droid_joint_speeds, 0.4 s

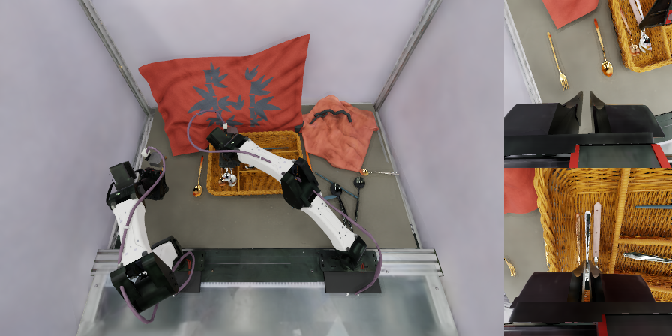R joints 52 146 134 -50 15 46, 378 139 55, 47 20 -86, 7 -98 -19, 4. L joints 27 54 41 -41 29 33, 236 355 137, 68 -19 -71, -26 -97 1, 15. Camera -165 -2 963, 50 4 -86, 0 -100 -4

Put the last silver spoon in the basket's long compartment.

[0.00, 0.01, 0.02, -0.01, 0.01, -0.01, 1.00, 0.00, 0.00, 0.00, 0.00, 0.00, 0.00, 0.83]
